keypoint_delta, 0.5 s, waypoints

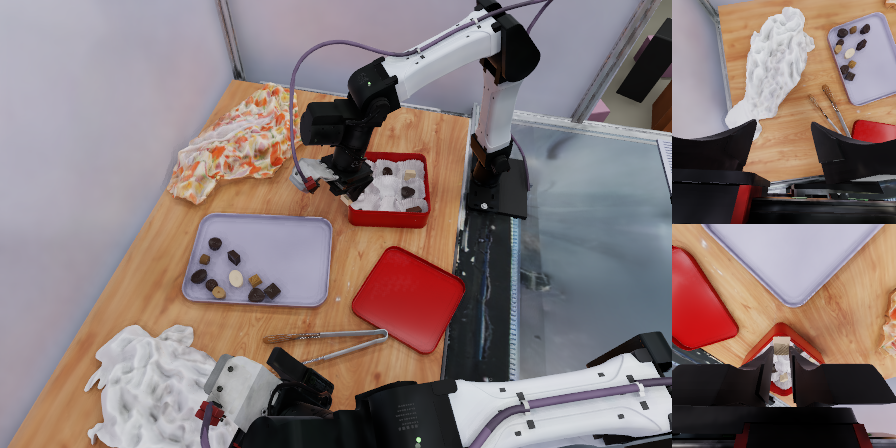R 20 700 544, -24 95 -21, -64 1 77, 24. L -92 585 84, -70 64 30, 39 0 92, 86. Camera 817, -1 83 55, 100 1 0

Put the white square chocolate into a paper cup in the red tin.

R596520582489497500495496488 L500500500
